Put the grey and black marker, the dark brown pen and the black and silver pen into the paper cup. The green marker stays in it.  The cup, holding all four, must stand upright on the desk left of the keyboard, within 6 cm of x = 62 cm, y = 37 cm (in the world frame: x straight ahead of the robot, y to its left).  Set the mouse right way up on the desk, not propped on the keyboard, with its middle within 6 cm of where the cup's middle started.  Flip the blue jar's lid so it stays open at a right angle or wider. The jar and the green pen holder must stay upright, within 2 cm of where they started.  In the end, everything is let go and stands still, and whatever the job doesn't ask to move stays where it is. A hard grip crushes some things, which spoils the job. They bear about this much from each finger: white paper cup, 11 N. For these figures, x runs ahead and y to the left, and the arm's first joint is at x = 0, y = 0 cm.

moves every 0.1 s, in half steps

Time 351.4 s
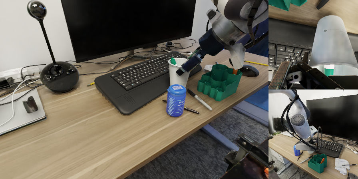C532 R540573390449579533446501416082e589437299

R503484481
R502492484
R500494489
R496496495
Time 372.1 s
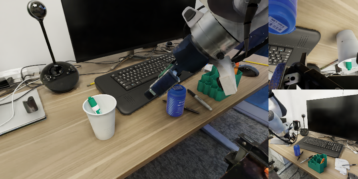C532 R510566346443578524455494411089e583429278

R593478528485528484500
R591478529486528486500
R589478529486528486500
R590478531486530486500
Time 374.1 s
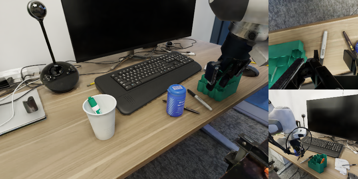C532 R562577361489598518408497461051e587428281

R488532529500510494500
R487528527500508494500
R488524524498508494500
R487522522498508494500
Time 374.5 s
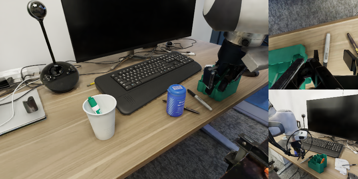C532 R562581362492598516406498465051e583431282

R487522522500508496500
R487520520500506496500e481524512
R487516520500504496500
R484510519
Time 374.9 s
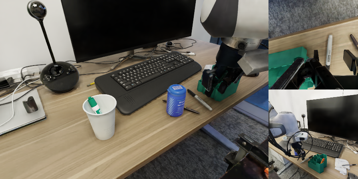C532 R563583363494599515405500467051e581433282

R483506517
R483504517
R483502517
R483502517
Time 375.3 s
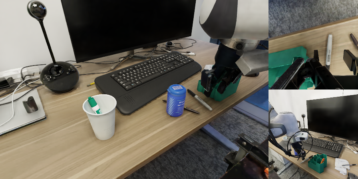C532 R562583363495599516405500468051e580433283

R486502514
R492504512
R498504507
hold
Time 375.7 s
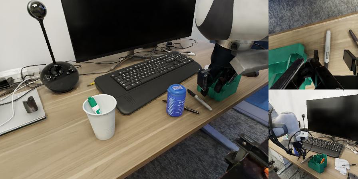C532 R560584365495599516405501468051e579434283

hold
hold
hold
R499498496
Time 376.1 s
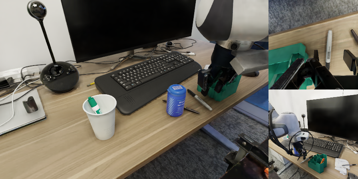C532 R561584365495599516405501468051e579435283

R497498497
R497498497
R497498497
R499498496
R499496498
R499496498
R499496498
R499516498501500502478
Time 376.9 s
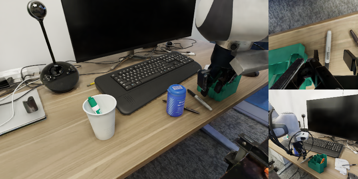C532 R561584365495599516405500468049e579435284

R497530497501500502478
R497536499503500501481
R500538506504500500490
R504540509
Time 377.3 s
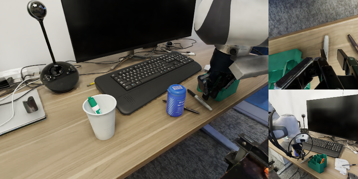C532 R560587363493599514405498468028e580436286

R504542511
R505538513505500496500
R505534513505500496500
R505532513506500498500
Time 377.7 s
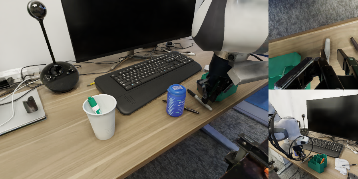C532 R560591363494599514405498468028e579438289

R504532511506500498500
R506534510506500498500
R506528510507500497500
R506522510507500497500
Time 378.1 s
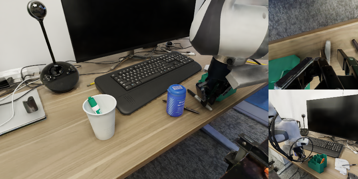C532 R559594363493599514405498468028e579440290

R506518510506500498500
R506514509505500496500
R508514510505500496500
R507514508505500496500
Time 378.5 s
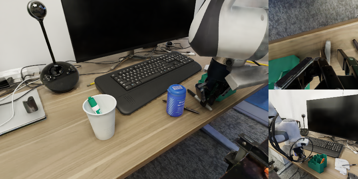C532 R559594364493599514405498468028e578441291

R507512508505500496500
R504510505
R501504502
hold
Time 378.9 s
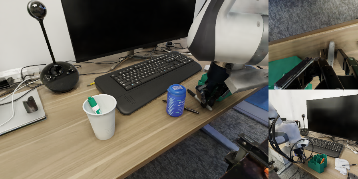C532 R560596364495599516405500468028e577443291

hold
R501494502
R503496501
R504496500
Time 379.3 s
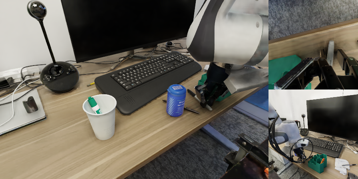C532 R560596365495598517405501468028e576443291

R501498497
hold
R500498496
R500498496
R500500496
R500502496
R500502496498500501472
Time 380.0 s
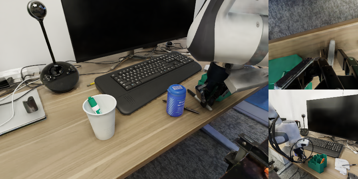C532 R560596365495598517405501468026e576443291

R500502496498500501472
R500502496498500501475
R500502496498500501486
R500502496498500501491
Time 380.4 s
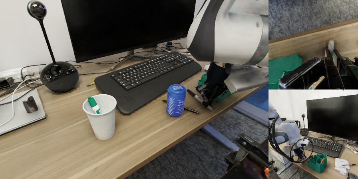C532 R560596365495599517405501468010e577442290

R500502496498500501491
R500502496498500501491
R500502496
R500502496
R500502496
R500502496
R502472488
R505444481
R500418474494504502491
R493398472492506501491
R478390472483510505491
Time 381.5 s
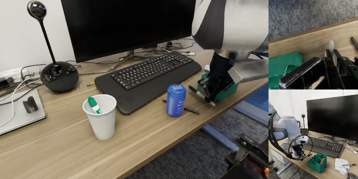C532 R560588363494599512405498469010e579437285

R467392472476514505491
R460396475468518506491
R456400481465522503491
R451402489463522504491
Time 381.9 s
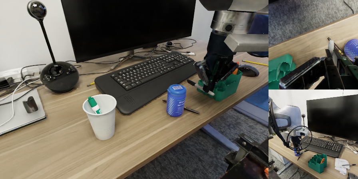C532 R553574357490599495403489478010e584429279

R447404495463522504491
R446408500464522501491
R447412502463524499491
R446420504463524499491
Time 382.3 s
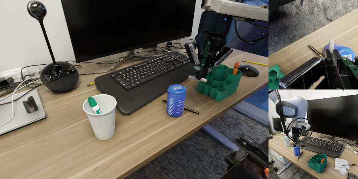C532 R544562353483595474402481492010e587427280

R444424505462524498491e505514535
R440434506462522498491e497522542
R434442507462522498491
R429454505462524498491
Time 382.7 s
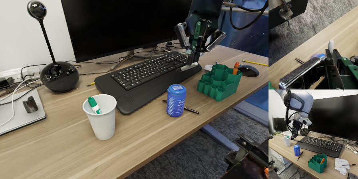C532 R535550350476587457403477506010e589428284

R422466505461524498491
R415476503460524496491
R411484503460524496491
R406492503460522496491
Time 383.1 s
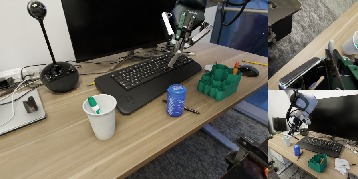C532 R523543347467575442406476522010e587433290

R406496501459522495491
R403498500459522495491
R403500500459522495491
R403500500457522495491
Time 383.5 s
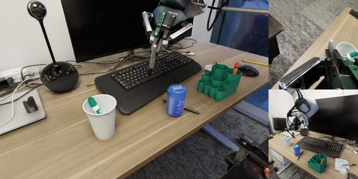C532 R509539344458559431409478536010e584441297

R404500497457522495491
R404502497457522495491
R405506494457520495491
R410510495459518495491
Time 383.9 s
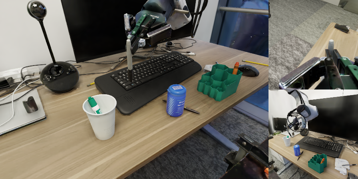C532 R494536341448542425415484550010e582448302

R419514496463516493491e488570541
R432518497467514494491e491562536
R456518502477510492491
R464520506481508490491
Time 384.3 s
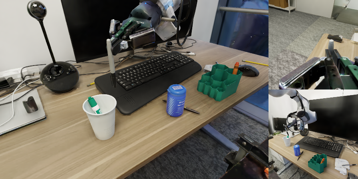C532 R485536340443530423418490557010e581454306

R467520504483508490491
R467518502484506491491
R470522501484506491491
R472524500486504491491
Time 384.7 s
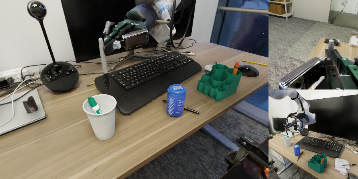C532 R481535339440524424420493560010e580457307

R475524501486504491491
R477524501487504490491
R477524501487504490491
R484524502489504489491
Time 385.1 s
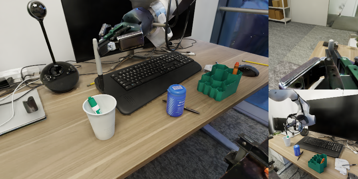C532 R478535339439521424422495562010e580459307

R488524503492502490491
R493524505494500490491
R493522505496500489491
R495522504496500489491
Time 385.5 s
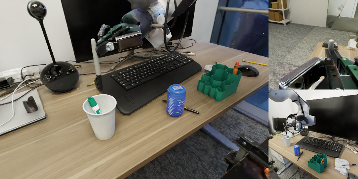C532 R477535339438519424422496562010e579460308

R495522504496500489491
R497522503496500491491
R499520503499500492491
R498512501
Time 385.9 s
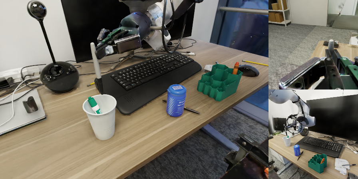C532 R477538339438520424422501563010e579462308

R501506502
hold
hold
hold
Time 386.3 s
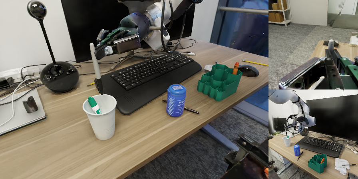C532 R476538339439520424422501563010e579462308

R504502499
hold
hold
hold
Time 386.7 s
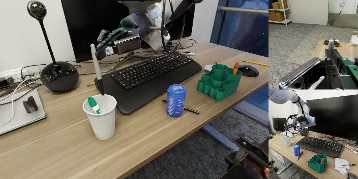C532 R477538339439521424422501563010e579462308

hold
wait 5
R500500496
R501502497
R503502497
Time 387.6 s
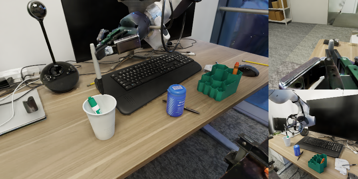C532 R477538339439522424422501563010e579462308

hold
hold
hold
hold
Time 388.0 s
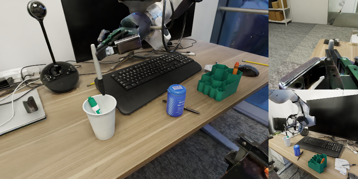C532 R477538339439522424422502563010e579461308

hold
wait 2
R498528501
R499554503
R497578503
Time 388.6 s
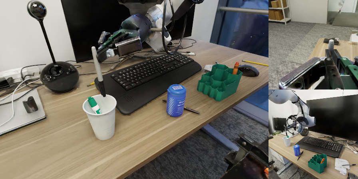C532 R477539339439522424422501563010e579462308

R496594506
R494598507
R489588511
R486570514
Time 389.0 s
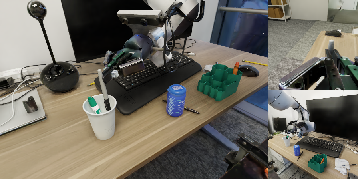C532 R479554338439523424422502563010e577469310

R484556515498498505491
R485542517497500508491
R488534518497500508491
R488524518497500508491
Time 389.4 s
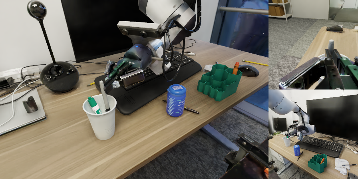C532 R479561338440524424422502562010e576474311

R488518518496502506491
R487516516496502506491
R488518513496502506491
R488520513496502506491
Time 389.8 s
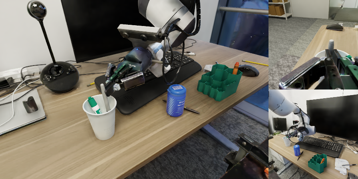C532 R479563338440524424422502562010e576476311

R490524513496502506491
R488518513494502507491
R488512513494502507491
R486506514495502509491
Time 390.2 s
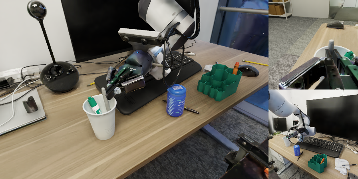C532 R479565338440525424422502562010e576478311

R486502514495502509491
R486500514495502509491
R488500513494502507521
R489498511496502506521
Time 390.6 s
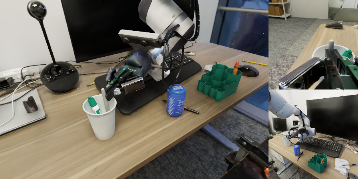C532 R479566339439523424422502563015e576480312

R491494510496500506520
R491490506497498503511e508514510
R494488502
R497492499
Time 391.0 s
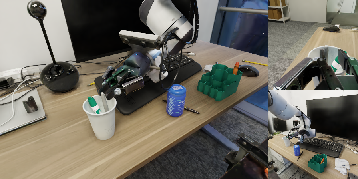C532 R477565340438519424423500564030e577483313

R505498496
R507502495
R507504495
R505502496
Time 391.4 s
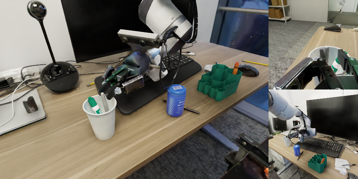C532 R477565340439521423422501562030e577483313

R503500497
hold
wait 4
R514478514
R526456526503500501500
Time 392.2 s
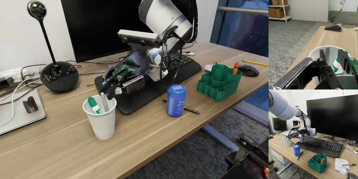C532 R478566340439521423422501562030e577483314

R539446534509498501500
R551442536513494501500
R563458524525488503500
R572474513534482504500
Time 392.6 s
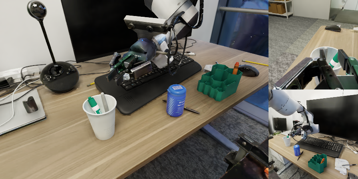C532 R484558347442526423420496559030e580477315

R576490502542478507500
R578498495546476508500
R579502493549474509500
R577504493552474507500
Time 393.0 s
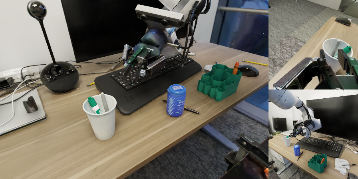C532 R496558348451540423413482546030e581468313

R576504496554476507500
R576502496555476508500
R578500495553476509500e508392443
R580500494553476509500e513392441
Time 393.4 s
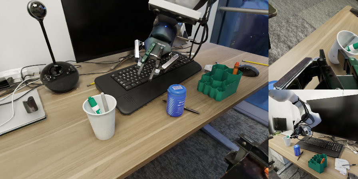C532 R506559350459557429409470529030e581457307

R582500496553476509505
R584498495553474509505
R584498495553474509500
R583496493553474509500
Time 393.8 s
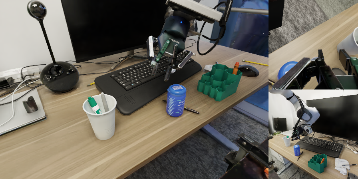C532 R517560351465572440408462508036e583445301

R583496493552474512500
R583494493552474512500
R583496493551472510500
R583496493553472509500
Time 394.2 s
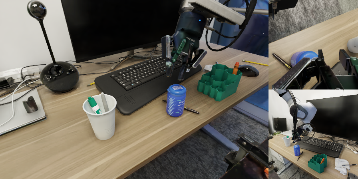C532 R528561353469584455410459487036e587435293

R580498494553472509500
R577500493553472509500
R572504493551472510500
R569506494551472510500
